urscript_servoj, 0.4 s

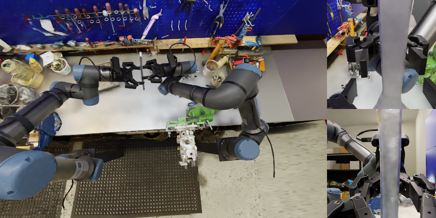R joints -45 -135 -85 63 143 17, 442 43 374, -18 96 23, 98 19 1, 58. L joints -103 -98 -117 -14 29 44, 444 41 339, 10 -92 -37, -99 -12 1, 88. Camera 68 -29 995, 26 -4 -96, -8 -100 2
servoj([-0.7792, -2.3629, -1.4817, 1.0990, 2.5045, 0.2991]) # right
rq_move(87) # right
servoj([-1.8017, -1.7139, -2.0397, -0.2530, 0.5039, 0.7720]) # left
rq_move(0) # left

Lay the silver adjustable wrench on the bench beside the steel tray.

rq_move(205) # right
servoj([-1.8030, -1.7098, -2.0377, -0.2603, 0.5097, 0.7775]) # left
rq_move(124) # left
